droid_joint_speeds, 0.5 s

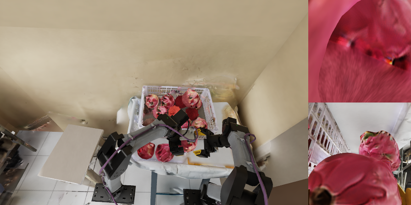R joints -17 78 58 -73 -45 73, 229 -175 161, 16 69 -71, -99 8 -15, 85. L joints -48 101 82 -52 17 37, 232 -95 137, -1 -42 -91, -100 -4 3, 90. Camera -93 40 885, 62 2 -78, 5 -100 2

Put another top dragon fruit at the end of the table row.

[0.16, -0.09, -0.44, 0.57, 0.17, 0.35, 0.13, -0.05, 0.15, -0.10, -0.04, -0.14, 0.03, 0.08]
